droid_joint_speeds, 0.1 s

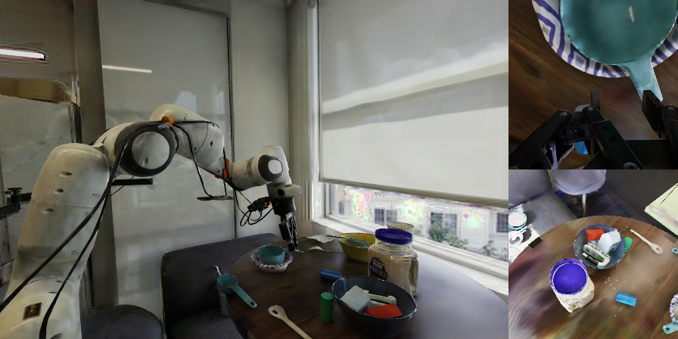R joints 11 16 7 -97 -19 113 72, 634 135 81, 10 -22 -97, 73 68 -8, 45. Camera 156 -548 397, 44 90 -6, 90 -44 -2

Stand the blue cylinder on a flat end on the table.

[0.02, -0.02, -0.15, -0.18, -0.45, 0.26, 0.44, 0.42]
